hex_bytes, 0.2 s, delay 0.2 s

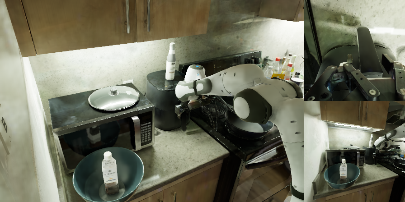R 191 705 1051, -10 98 19, -87 1 -50, 60. Camera 827, 0 50 87, 100 0 0

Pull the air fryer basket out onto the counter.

7FB8047FC80080080051A
